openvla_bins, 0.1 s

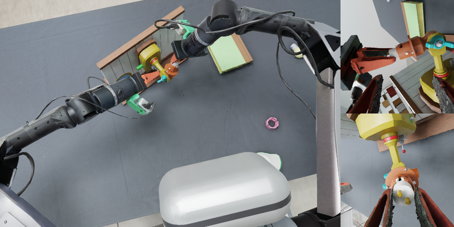R 24 -163 836, -46 26 85, 83 -21 52, 21. L -57 -114 810, 70 -44 56, -55 17 82, 51. Camera 1029, 0 -27 -96

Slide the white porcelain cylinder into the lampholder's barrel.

128 128 129 128 128 128 3 128 128 128 128 128 128 143
